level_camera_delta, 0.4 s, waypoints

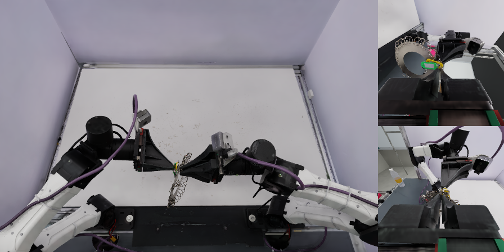R -10 609 234, -100 -7 -4, -4 2 100, 2. L -53 600 248, 98 17 3, 17 -99 -2, 2. Camera 946, 0 86 52, 100 0 0

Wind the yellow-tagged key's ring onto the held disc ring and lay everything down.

R499502492501492498498 L500504491499508500498
